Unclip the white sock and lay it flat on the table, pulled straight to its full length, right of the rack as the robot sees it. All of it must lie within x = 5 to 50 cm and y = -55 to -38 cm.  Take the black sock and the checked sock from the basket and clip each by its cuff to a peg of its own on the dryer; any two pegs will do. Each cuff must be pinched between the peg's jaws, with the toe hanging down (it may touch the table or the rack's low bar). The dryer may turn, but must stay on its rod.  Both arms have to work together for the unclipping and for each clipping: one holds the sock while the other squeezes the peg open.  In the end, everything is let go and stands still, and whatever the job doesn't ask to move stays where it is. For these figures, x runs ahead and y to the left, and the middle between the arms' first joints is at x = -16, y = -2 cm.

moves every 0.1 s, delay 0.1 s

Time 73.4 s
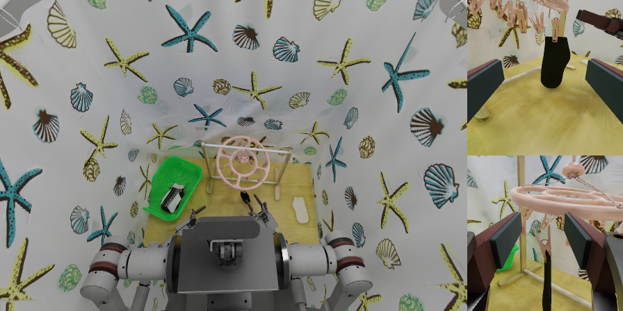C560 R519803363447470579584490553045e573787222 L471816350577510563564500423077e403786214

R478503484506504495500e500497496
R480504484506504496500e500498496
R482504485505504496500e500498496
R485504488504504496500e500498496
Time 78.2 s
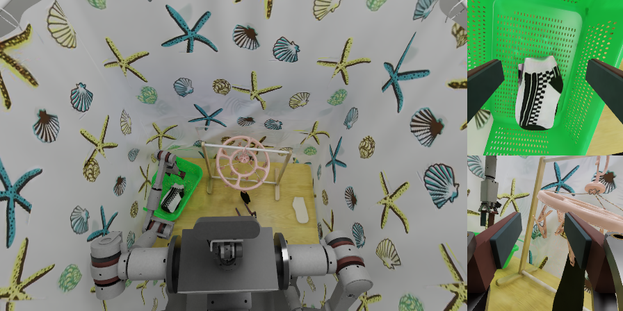C560 R508805354451465580587475543045e573786219 L417829405505599509597497475077e401792323

L494551493490494505500e500499501
L495531494494496503500e500500500
L498512497498498501500e500500500
L500502499
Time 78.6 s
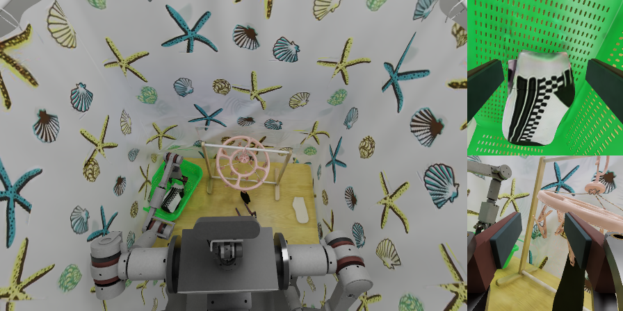C560 R508805354451465580587475543045e573786219 L415847403500600497598500483077e401791323

hold
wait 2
L499508500e500501499
L498523499e500504494
L498526497e500504493
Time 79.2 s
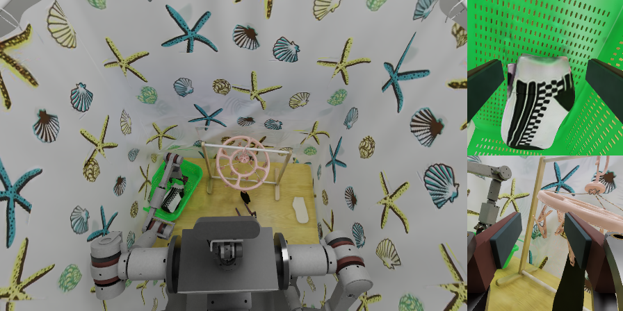C560 R508805354451465580587475543045e573786219 L415849404500600498599500483077e401792323

L498514497e500502496
L499503499
hold
hold
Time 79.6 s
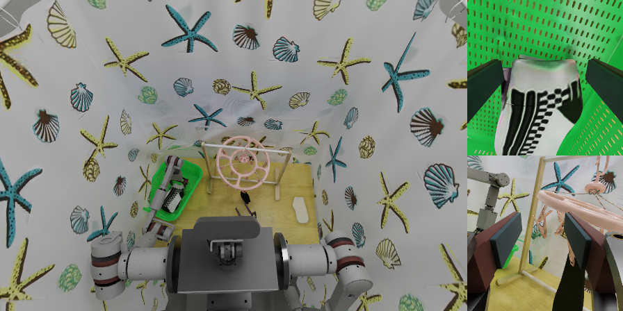C560 R508805354451465580587475543045e573786219 L415854403500600497599500483077e401793321

hold
L500501499
L500502499
L500503500
L500503500
L499502499
hold
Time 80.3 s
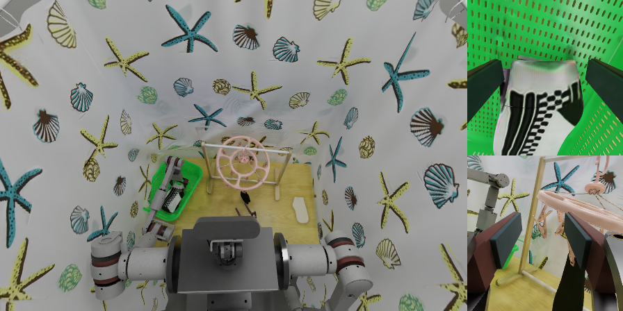C560 R508805354451465580587475543045e573786219 L415855403500600497599500483077e401793321

L500501500500500500495
L500501500500500500495
L500500500500500500495
L500500500500500500493
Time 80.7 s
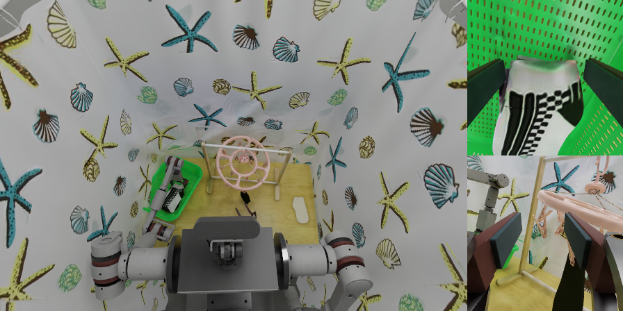C560 R508805354451465580587475543045e573786219 L415855403500600497599500483073e401793321

L500500500500500500493
L500500500500500500493
L500500500500500500493
L500500500500500500495
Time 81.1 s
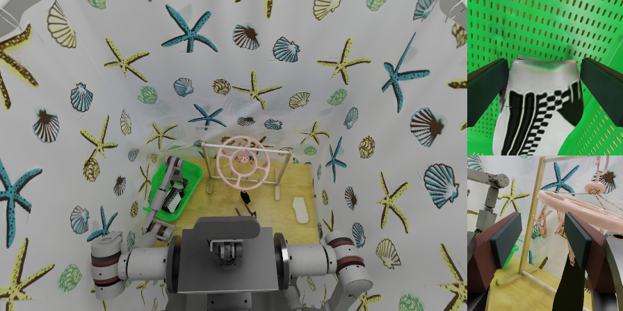C560 R508805354451465580587475543045e573786219 L415855403500600497599500483069e401793321

L500500500500500500495
L500500500500500500506
hold
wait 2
L500489500
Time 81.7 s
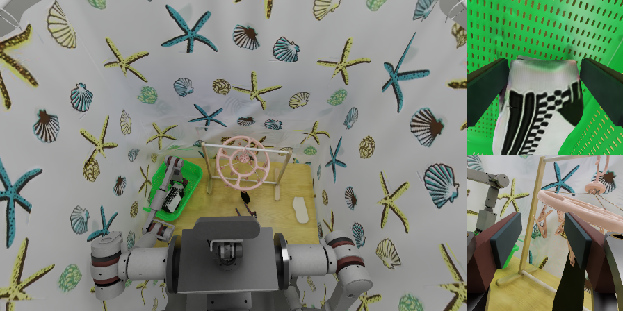C560 R508805354451465580587475543045e573786219 L415855403500600497599500483069e401793321

L500478500
L502464496503501499500
L503454490505502499500
L504449489506502499500
